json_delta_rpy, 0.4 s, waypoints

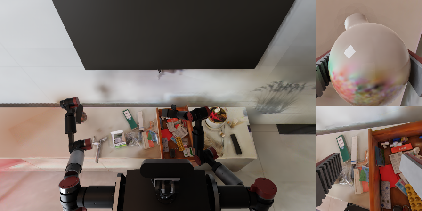R 487 -30 293, 54 33 -77, 8 -94 -34, 62. L 589 609 74, 25 0 -97, 97 0 25, 63. Camera -102 19 1236, 57 1 -82, 0 -100 -1

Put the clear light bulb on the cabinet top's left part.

{"right": {"position": {"x": 0.2, "y": -0.4, "z": -0.1}, "rotation": {"roll": 0.3, "pitch": 0.0, "yaw": -0.3}, "grip": 0.86}, "left": {"position": {"x": 0.5, "y": 0.0, "z": -16.2}, "rotation": {"roll": -0.7, "pitch": -0.6, "yaw": -0.7}, "grip": 0.74}}
